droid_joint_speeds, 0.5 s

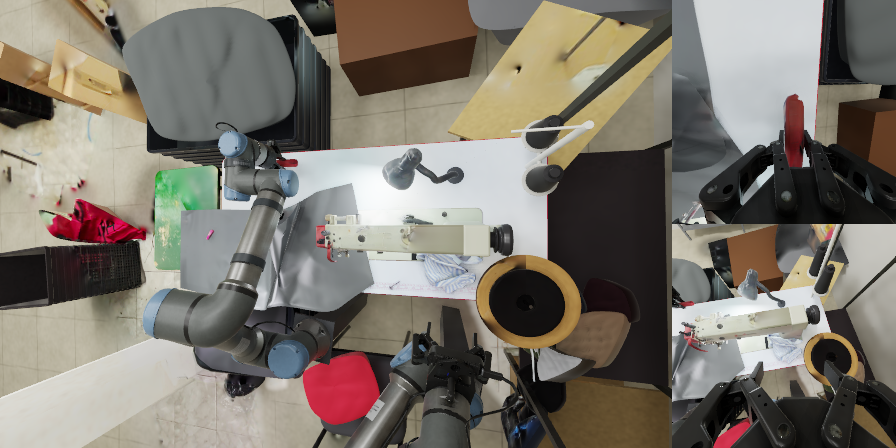R joints 60 -144 114 -85 -76 -27, 266 -191 415, 47 -1 -88, -2 -100 0, 87. L joints 94 -61 91 -120 -90 -94, 633 441 71, 0 0 -100, 99 14 0, 30. Camera 484 -134 1175, -3 29 -96, 14 -95 -29

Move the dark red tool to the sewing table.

[0.00, 0.00, 0.00, 0.00, 0.00, 0.00, 0.00, 0.00, 0.04, 0.04, -0.08, 0.00, 0.00, 1.00]
